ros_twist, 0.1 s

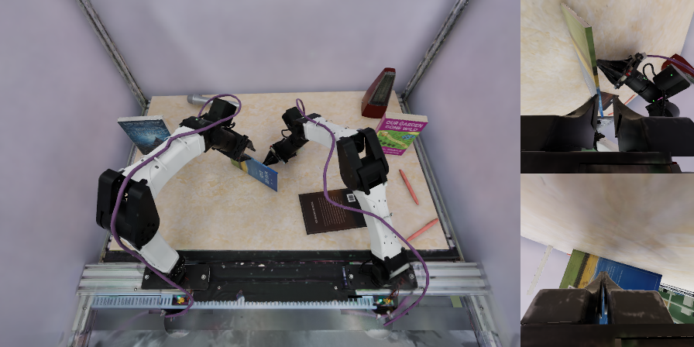R 387 31 38, -11 62 -78, -76 -55 -33, 0. L 358 84 163, 39 -29 -87, 71 -51 49, 24. Camera -108 20 863, 48 3 -87, 0 -100 -4

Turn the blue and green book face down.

right_twist: {linear: {x: 0.000, y: 0.008, z: 0.002}, angular: {x: 0.00, y: 0.00, z: 0.00}}
right_gripper: {position: 0.000}
left_twist: {linear: {x: 0.033, y: -0.021, z: -0.005}, angular: {x: -0.06, y: -0.13, z: 0.00}}
left_gripper: {position: 0.018}
